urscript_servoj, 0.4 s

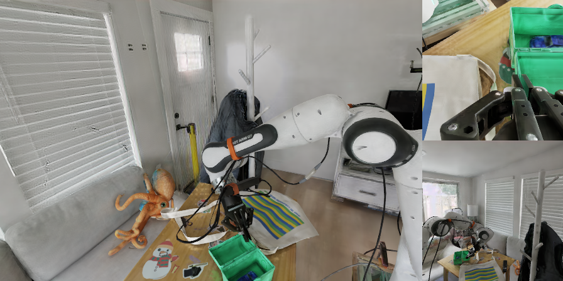R joints -4 19 2 -103 20 81 24, 453 86 63, -60 37 -71, 50 87 2, 6. Camera 262 575 629, 50 -79 -37, -86 -51 -6
servoj([-0.0638, 0.3279, 0.0402, -1.8041, 0.3525, 1.4216, 0.4216])
rq_move(237)

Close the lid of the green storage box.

servoj([-0.0412, 0.2896, 0.0225, -1.8477, 0.3364, 1.4398, 0.4347])
rq_move(254)
